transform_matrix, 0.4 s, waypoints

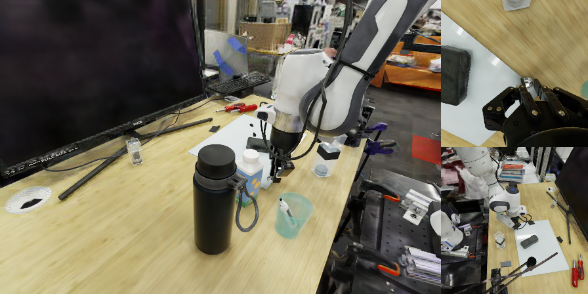R 429 39 24, -1 0 -100, -64 77 1, 26. Camera 301 555 448, 44 -70 -55, -83 -56 5
matrix: -0.770 -0.638 -0.008 0.429 -0.638 0.770 0.002 0.039 0.005 0.006 -1.000 0.024; gripper: 0.026

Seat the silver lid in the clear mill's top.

matrix: -0.766 -0.643 0.000 0.435 -0.643 0.766 0.000 0.039 0.000 0.000 -1.000 0.016
